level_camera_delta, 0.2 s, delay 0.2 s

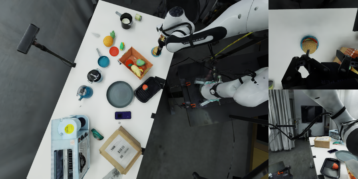R 212 766 418, 0 100 -5, -34 -5 -94, 88. Camera 886, 0 99 10, 100 0 0

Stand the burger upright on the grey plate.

R500514525505498500500
